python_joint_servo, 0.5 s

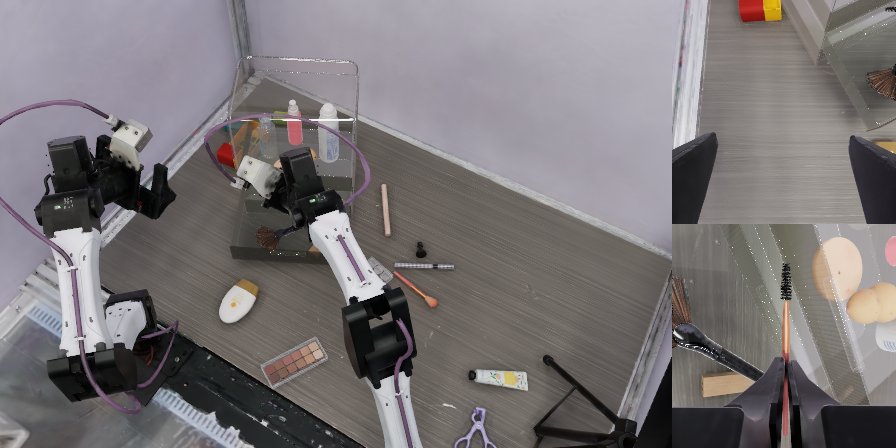R joints 52 128 118 -32 -7 -48, 368 174 165, 35 67 -65, 86 3 50, 4. L joints 42 41 63 -59 36 25, 194 365 275, 87 1 -50, 0 -100 -1, 89. Camera -231 -288 1215, 47 28 -84, 51 -86 0
right.servo_j([0.915, 2.226, 2.065, -0.557, -0.122, -0.833])
right.gripper.move(0.004)
left.servo_j([0.739, 0.720, 1.094, -1.029, 0.620, 0.438])
left.gripper.move(0.089)

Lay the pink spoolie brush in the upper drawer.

right.servo_j([0.954, 2.328, 2.080, -0.456, -0.177, -0.969])
right.gripper.move(0.000)
